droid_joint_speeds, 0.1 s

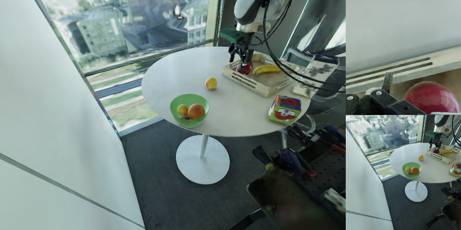R joints 8 29 -13 -105 10 134 89, 645 -43 82, 1 2 -100, 99 -17 1, 88. Camera 153 539 448, 65 -26 -71, -44 -90 -8

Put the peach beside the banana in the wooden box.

[0.14, -0.02, 0.09, -0.04, -0.06, 0.05, -0.04, 0.00]
